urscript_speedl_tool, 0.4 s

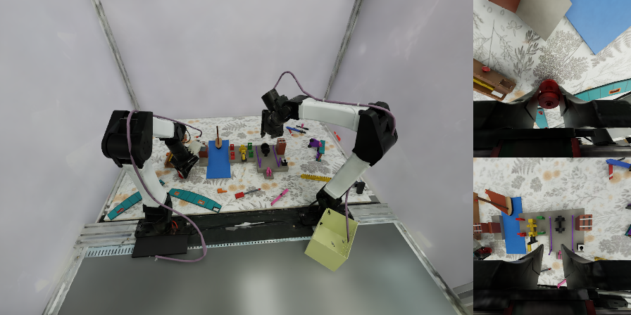R 134 527 709, -13 73 67, 99 15 3, 38. L -244 679 619, 17 97 16, 69 0 -72, 42. Camera 707, 0 69 73, 100 0 0

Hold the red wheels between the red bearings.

speedl(in_tool([0.000, -0.048, 0.011, 0.26, -0.59, 0.19]), a=5) # right
rq_move(114) # right
speedl(in_tool([0.070, 0.031, -0.017, 0.21, 0.07, 0.65]), a=5) # left
rq_move(255) # left
